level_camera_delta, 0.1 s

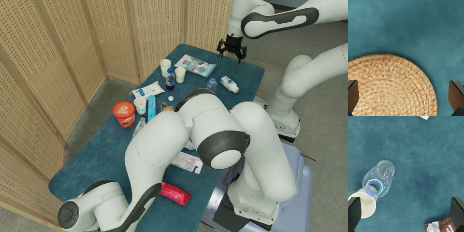R 291 685 934, 1 100 0, 85 -1 -52, 85. L -250 930 232, 10 97 23, 85 -20 48, 85. Camera 997, 0 78 63, 100 0 0

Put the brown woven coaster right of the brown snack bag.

L502485474516479491501
